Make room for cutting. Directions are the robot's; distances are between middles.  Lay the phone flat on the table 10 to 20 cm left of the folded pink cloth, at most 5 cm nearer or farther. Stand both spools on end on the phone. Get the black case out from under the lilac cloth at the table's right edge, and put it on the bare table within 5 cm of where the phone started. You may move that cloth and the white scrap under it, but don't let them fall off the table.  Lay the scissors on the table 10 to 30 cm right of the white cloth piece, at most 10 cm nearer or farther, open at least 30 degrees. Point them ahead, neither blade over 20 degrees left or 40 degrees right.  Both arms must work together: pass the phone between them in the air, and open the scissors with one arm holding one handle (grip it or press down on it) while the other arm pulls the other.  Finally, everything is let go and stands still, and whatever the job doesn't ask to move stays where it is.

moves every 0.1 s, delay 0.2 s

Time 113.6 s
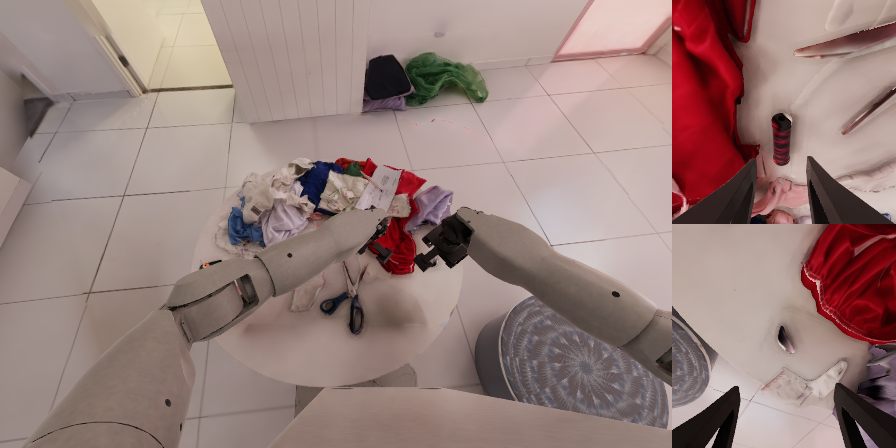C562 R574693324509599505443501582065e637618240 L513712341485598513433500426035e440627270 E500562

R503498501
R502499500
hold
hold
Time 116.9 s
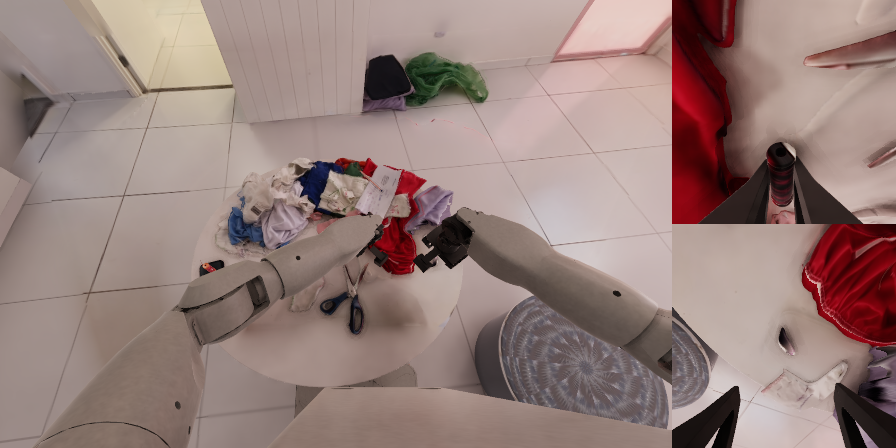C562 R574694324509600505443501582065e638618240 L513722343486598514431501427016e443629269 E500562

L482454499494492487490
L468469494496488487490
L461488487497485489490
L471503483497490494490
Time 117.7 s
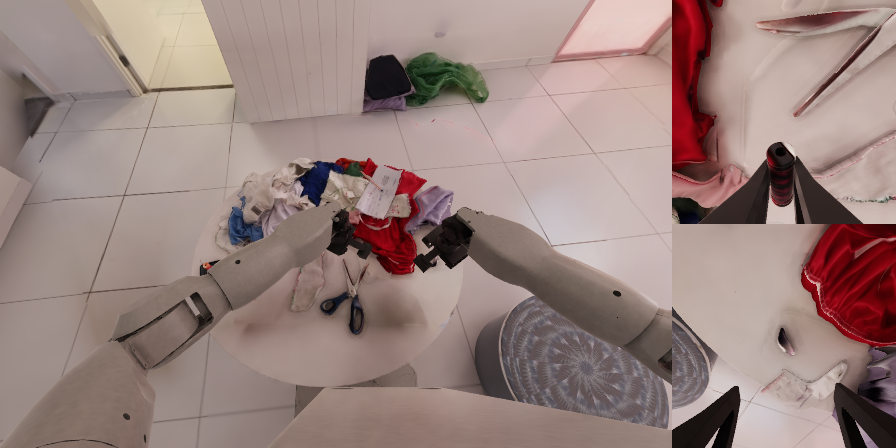C562 R574694324509600505443501582065e638618240 L501707335512599502450508414016e420628258 E500562

L468495488498486491490
L479495488498490492490
L473500484498490494490
L470498484498487491490
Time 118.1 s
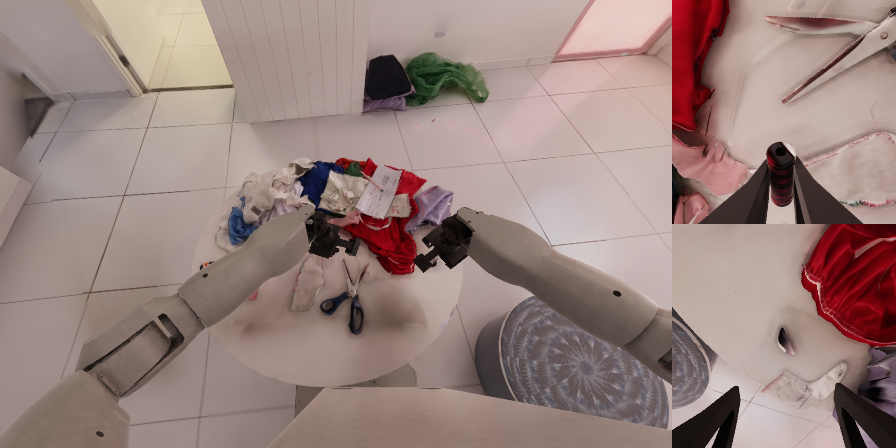C562 R574694324509600505443501582065e638618240 L492703332524597505466513407016e410628249 E500562

L481495487498490492490
L472500485498490494490
L470496486499487491490
L480495487499490492490
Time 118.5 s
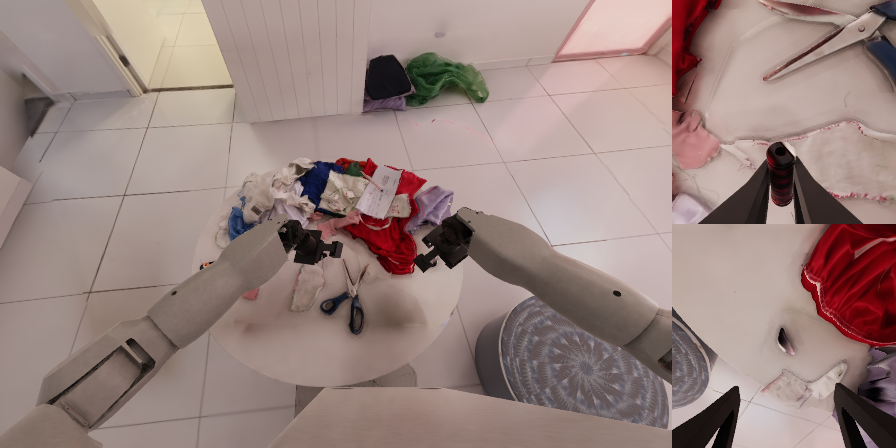C562 R574694324509600505443501582065e638618240 L483703327533594507481514403016e402627238 E500562

L473500482497490494490
L470497484498487491490
L480495488499491493490
L474500484497491494490
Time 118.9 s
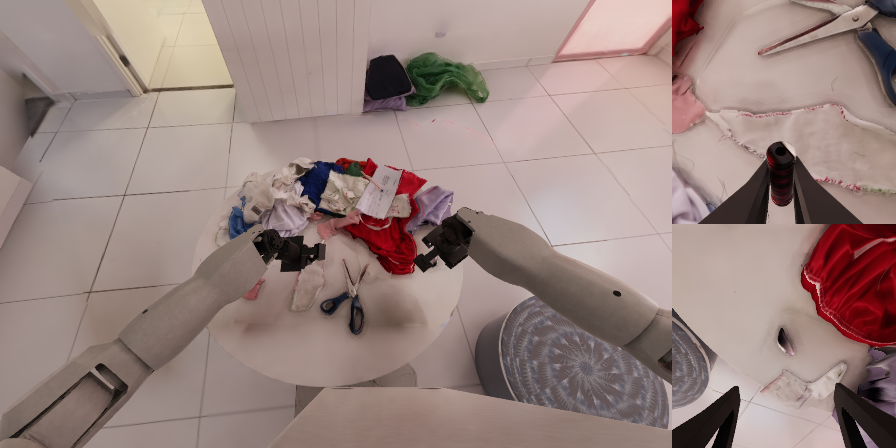C562 R574694324509600505443501582065e638618240 L475701323543589512498514401016e395625228 E500562

L472495485498487490490
L479495488499490492490
L474500481497491493490
L474497484498488490490
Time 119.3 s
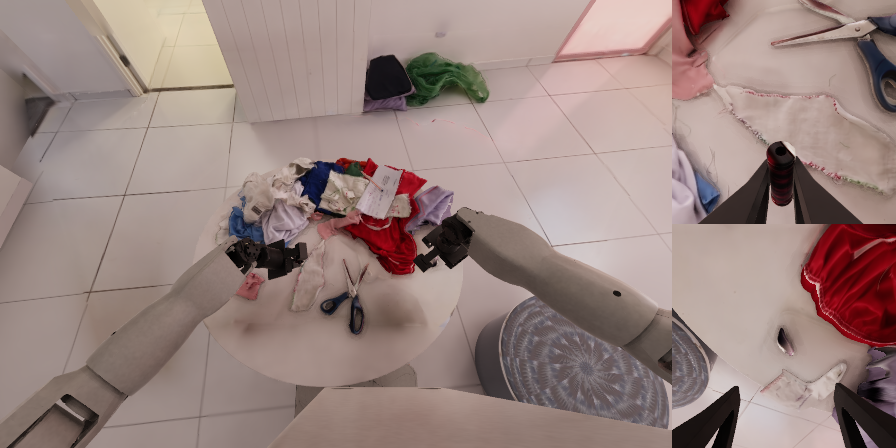C562 R574694324509600505443501582065e638618240 L466699319551584518515512402016e390623217 E500562

L478497489499490493490
L488502489498497499490
L487498492500494495490
L489493497501493494490e499497483
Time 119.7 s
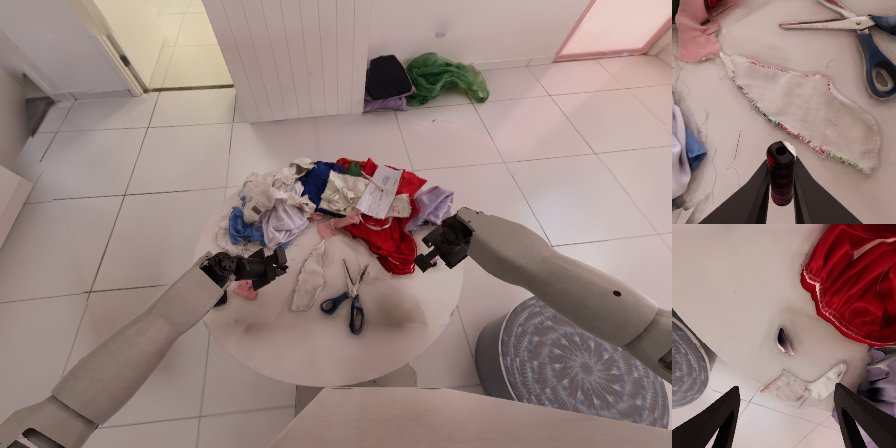C562 R574694324509600505443501582065e638618240 L456699314556580523529507405016e386619207 E500562

L479497488500490493490e497494473
L484500489499493495490
L492502491499497497490
L487498494501494496490
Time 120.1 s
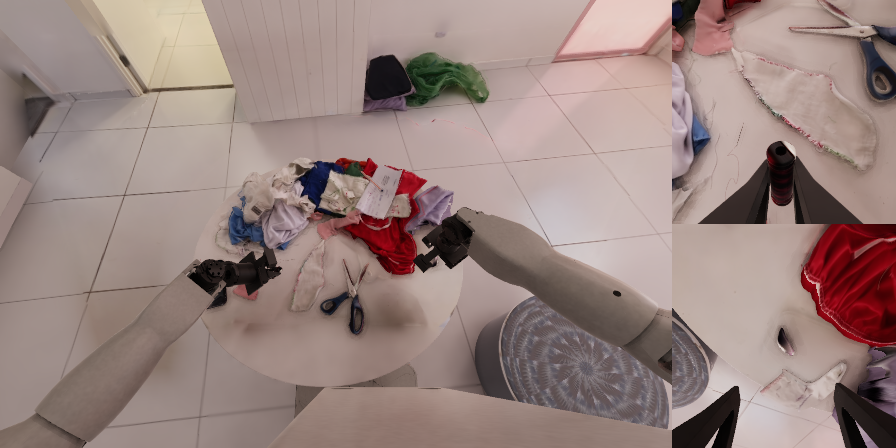C562 R574694324509600505443501582065e638618240 L452697313559575530539506408016e385618201 E500562

L487494498502493495490
L476499490502490493490
L472501488503487492490
L477502489502490494490
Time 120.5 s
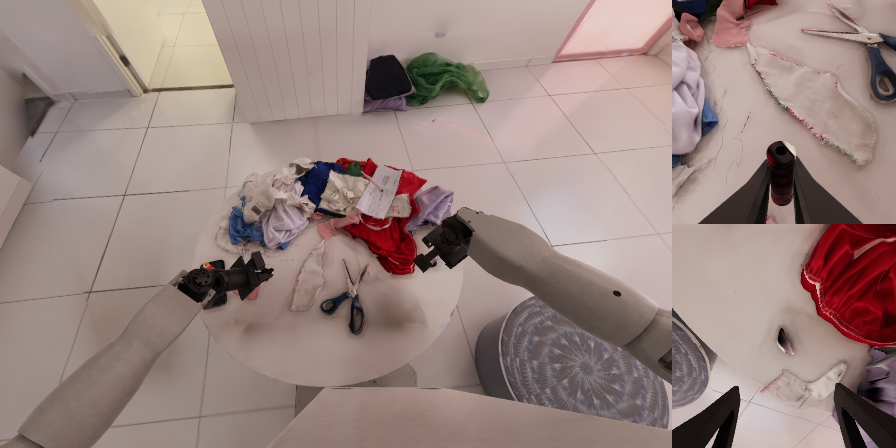C562 R574694324509600505443501582065e638618240 L447696311561570536547505412016e384616195 E500562

L477505488503490494490
L474501493507487492490
L466501493509483491490
L467507488508484492490
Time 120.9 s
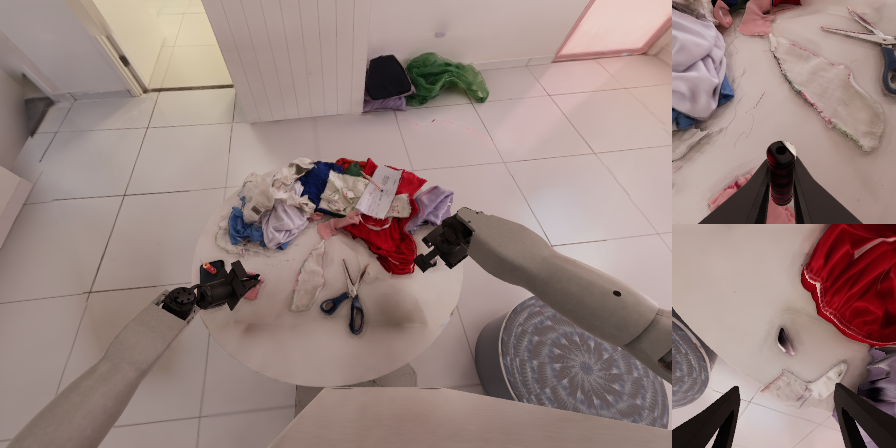C562 R574694324509600505443501582065e638618240 L436696309561562550560505420016e384615186 E500562

L468507488508484491490
L469505490509484491490
L466504493510483492490
L466503494510483492490
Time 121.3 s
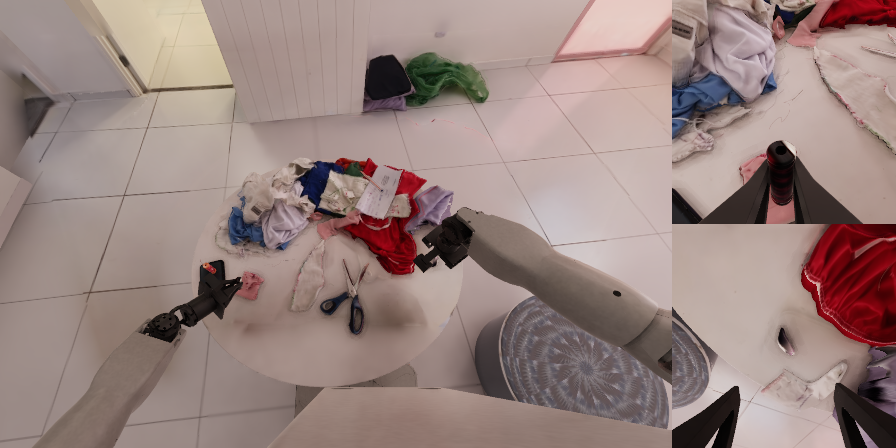C562 R574694324509600505443501582065e638618240 L425697306555549567575507434016e389615176 E500562

L466503493509483491490
L466504494509484492490
L467505495509485493490
L480503498505491495490
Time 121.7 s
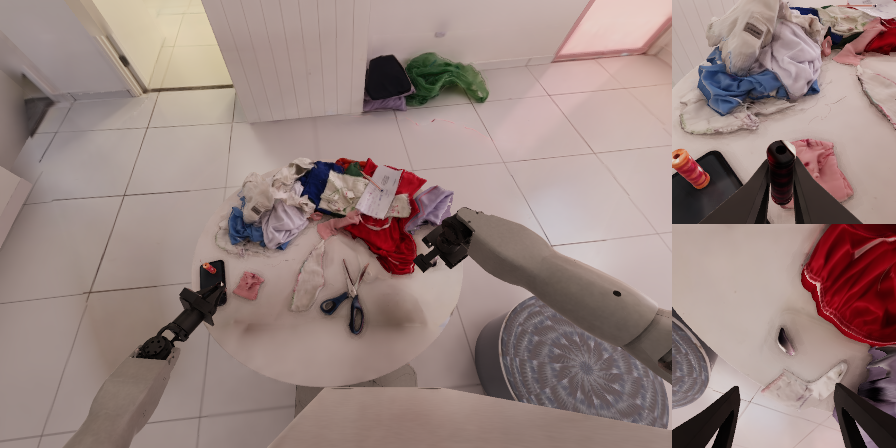C562 R574694324509600505443501582065e638618240 L410698304541531586590505456016e398620168 E500562

L486508501502495497490e513510504
L487509505502497499490e511511509
L483508508503497499490
L489505505502498499490
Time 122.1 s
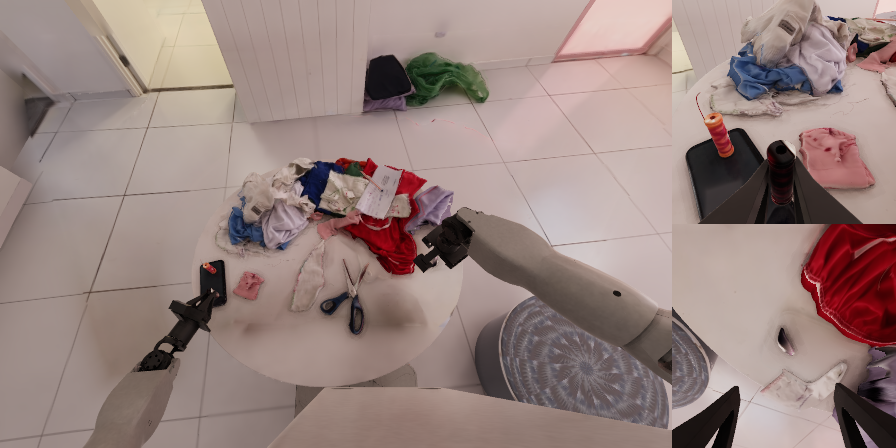C562 R574694324509600505443501582065e638618240 L402703301532524591594502466016e404624166 E500562

L493505503
L493505503
L494503505
L495503505
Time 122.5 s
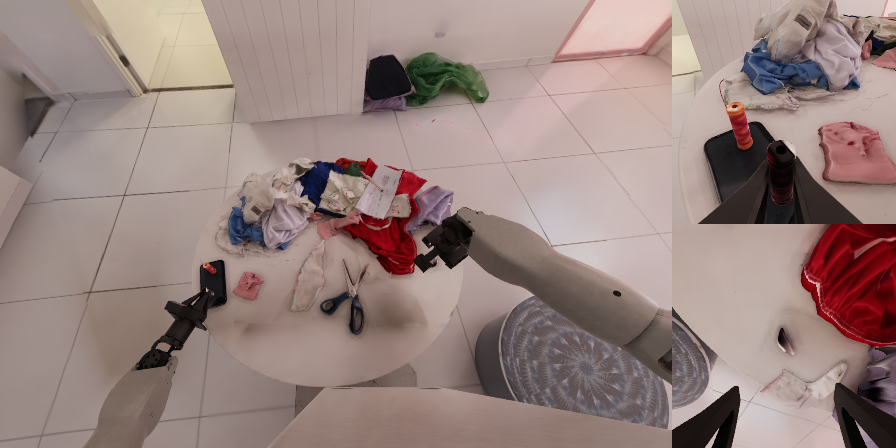C562 R574694324509600505443501582065e638618240 L397706302530523593595502469016e406626169 E500562

L497503504
L497504503
L496503503
L497501503
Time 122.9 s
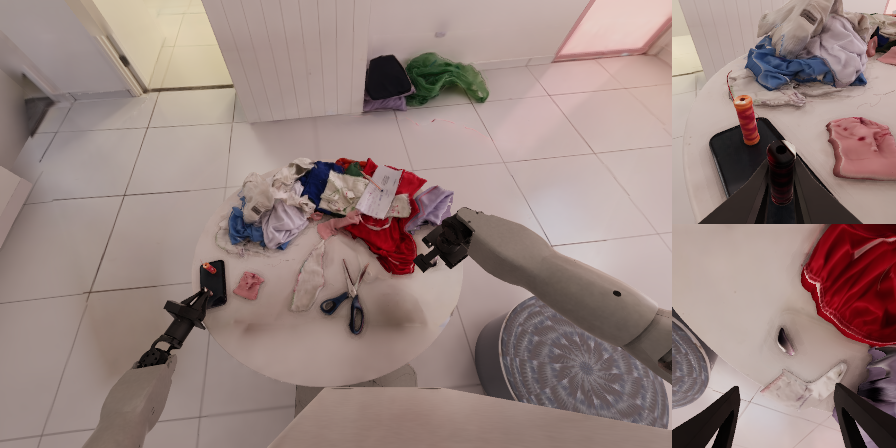C562 R574694324509600505443501582065e638618240 L395708303530522593595503469016e406628172 E500562

L499498503
L500497503
L500497502
L500497502
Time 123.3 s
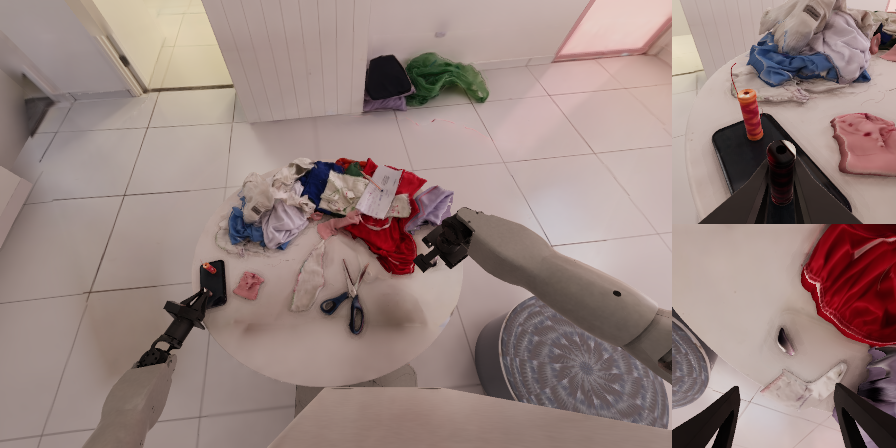C562 R574694324509600505443501582065e638618240 L394710303530522593595503469016e406629173 E500562

L500497502
L500497502
L500498502
hold
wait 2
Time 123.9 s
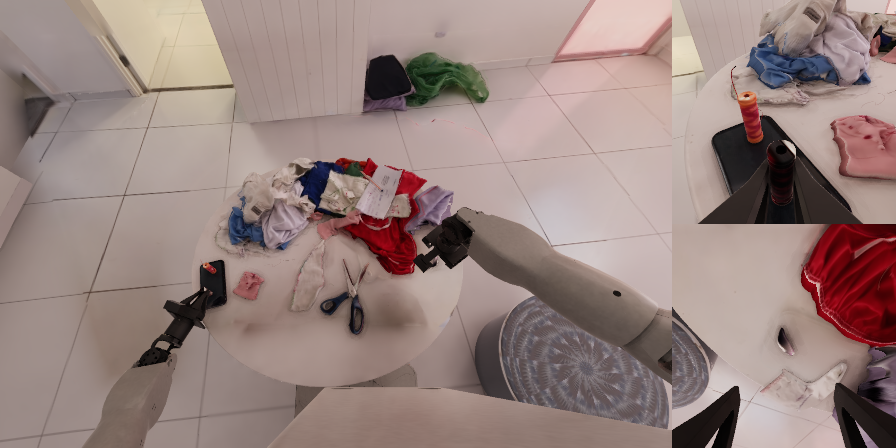C562 R574694324509600505443501582065e638618240 L394709304530522593595502469016e406629174 E500562

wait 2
L500502499
L500505499
L500504500
L501504501
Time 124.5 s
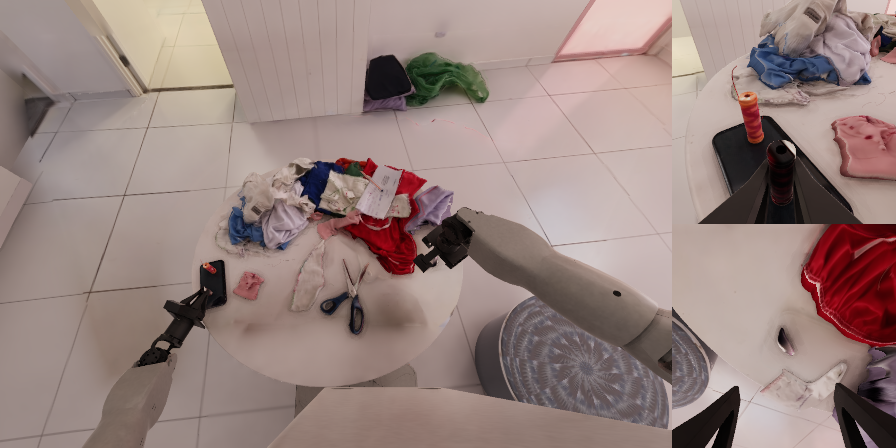C562 R574694324509600505443501582065e638618240 L394710304530522593595503469016e407629174 E500562

L500504501
L500505501
L501505500
L501505500
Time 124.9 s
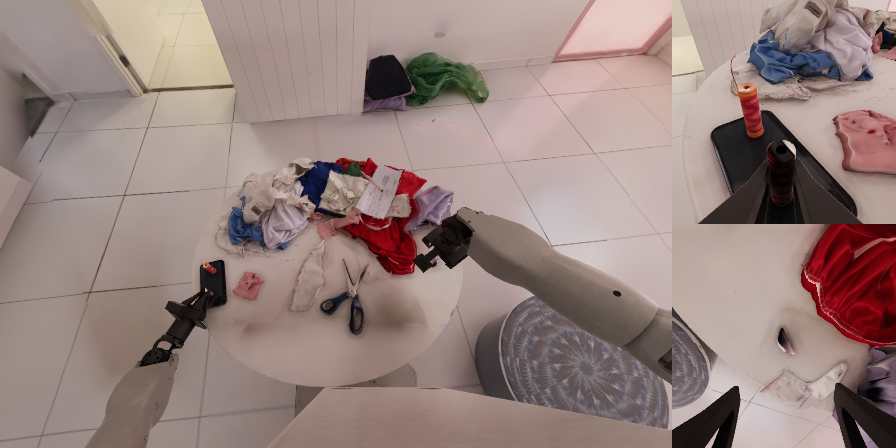C562 R574694324509600505443501582065e638618240 L394712304530522593595502469016e407630176 E500562

L501507500
L500500500500500500490
L500500500
hold
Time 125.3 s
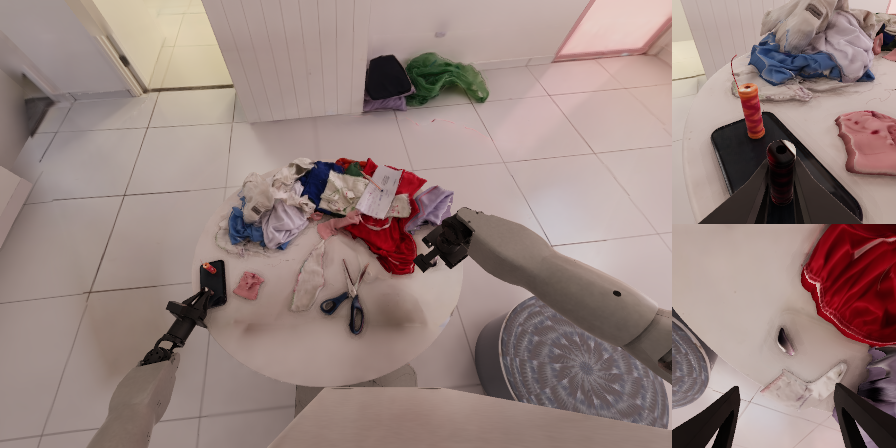C562 R574694324509600505443501582065e638618240 L394712305530519594595503469016e408631177 E500562

hold
L500500499500500500537
L500500499500500500537
L500500500500500500528
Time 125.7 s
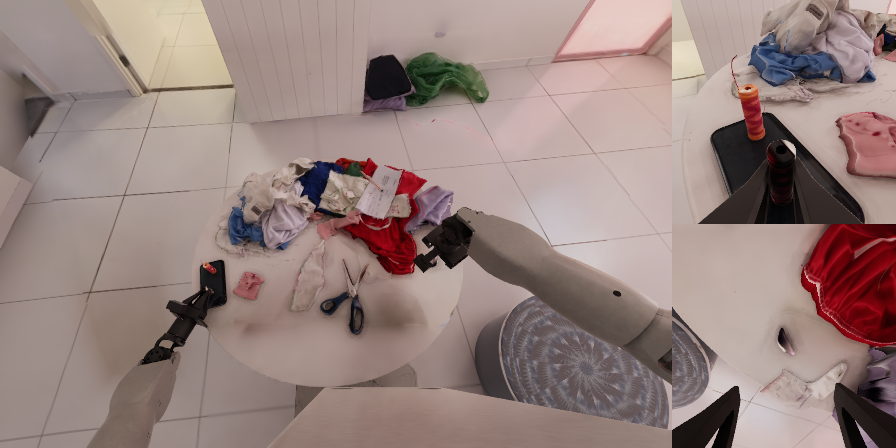C562 R574694324509600505443501582065e638618240 L394712305530519594595503469019e408631177 E500562

L500500500500500500508
hold
hold
hold
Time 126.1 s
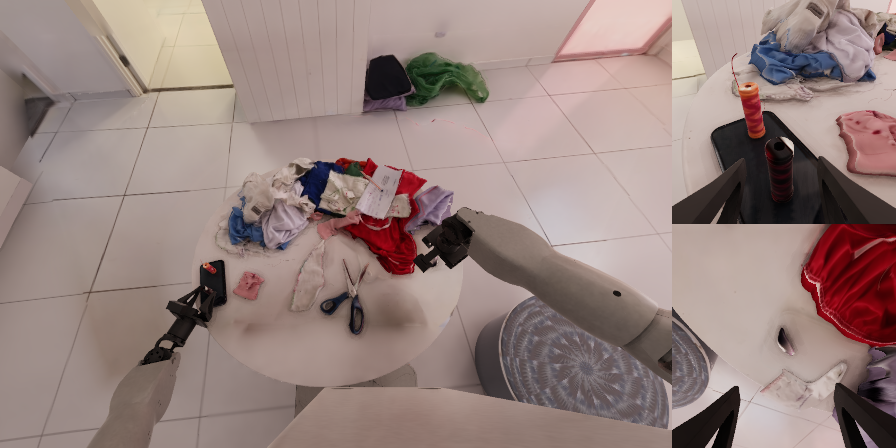C562 R574694324509600505443501582065e638618240 L394713305529520594595503470051e408631177 E500562

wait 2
L497497490
L494495480
L491493472497500501500
L489489470495500501500
L488480475492500502500
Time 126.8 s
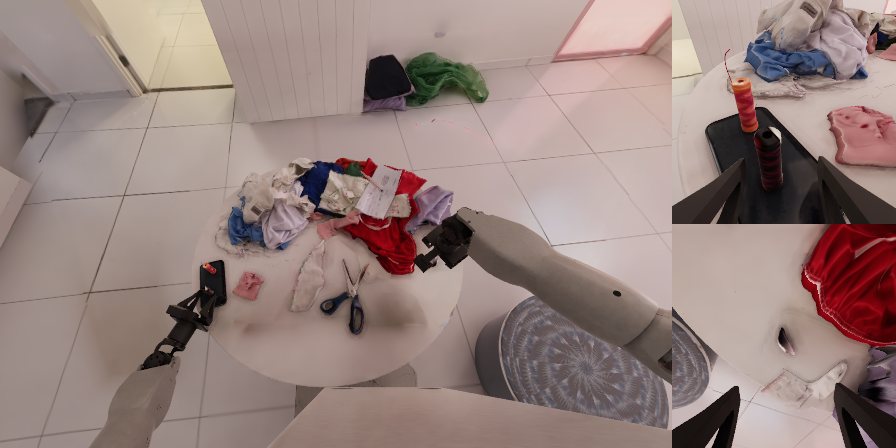C562 R574694324509600505443501582065e638618240 L395713300530520593595502469051e408629174 E500562

L491481485493500503500
L493475485491500503500
L493476485489500503500
L495474482489501503500
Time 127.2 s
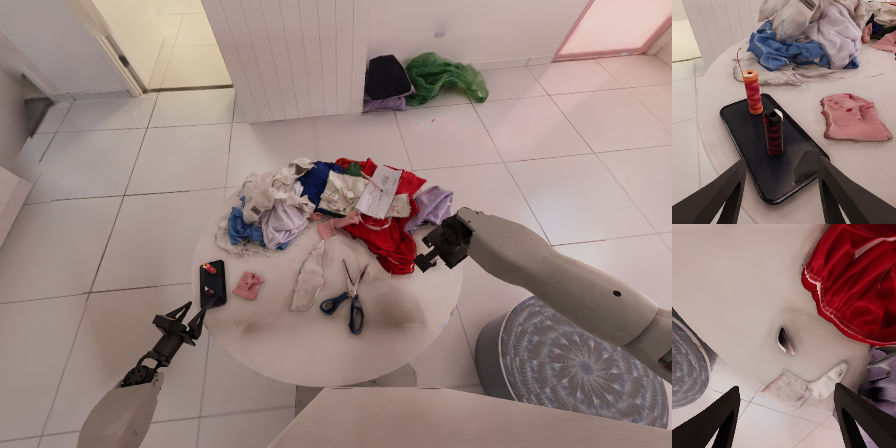C562 R574694324509600505443501582065e638618240 L391708292529530591595501469051e402621163 E500562

L495486487493501502500e493483484
L497494495e502497493
hold
L503500500
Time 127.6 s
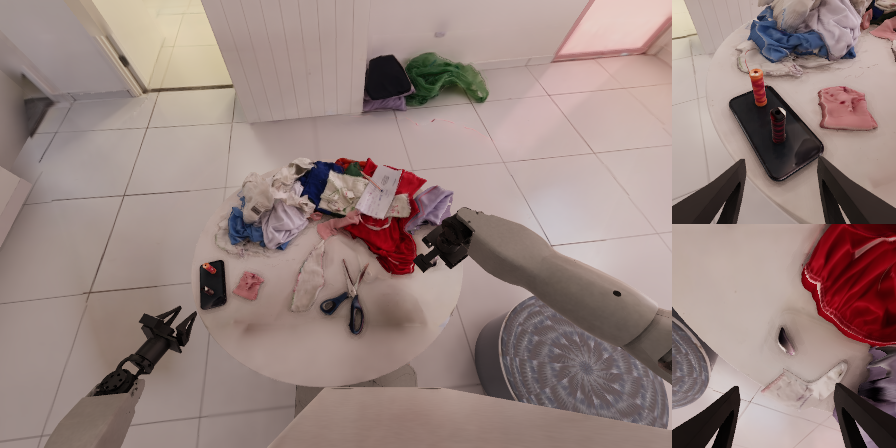C562 R574694324509600505443501582065e638618240 L388700287528541587595500469051e397612157 E500562

hold
L500498501
L500498501
hold
